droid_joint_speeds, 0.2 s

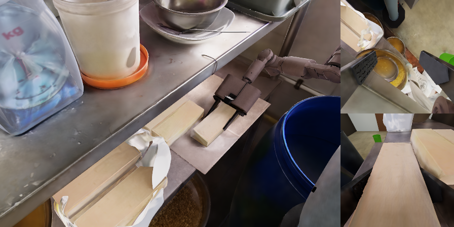R joints -66 59 82 -36 89 95 -123, 432 -314 29, 1 87 -49, 100 -1 1, 75. L joints -2 55 -54 -105 -117 138 50, 302 436 431, -4 -6 -100, -70 71 -1, 82. Camera 126 277 775, 46 -49 -74, -73 -68 0

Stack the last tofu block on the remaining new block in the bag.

[-0.10, -0.08, 0.02, -0.36, 0.08, 0.04, 0.26, 0.13, 0.00, 0.00, 0.00, 0.00, 0.00, 0.00, 0.00, 0.00]
